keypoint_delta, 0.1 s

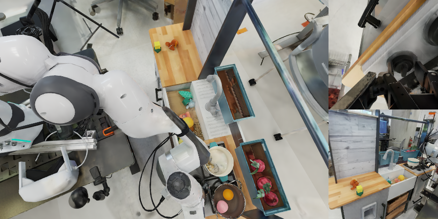R 156 850 -121, 33 91 -26, 63 -1 78, 37. Camera 883, 0 95 32, 100 0 0

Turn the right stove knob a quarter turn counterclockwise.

R500500500524500529477500471
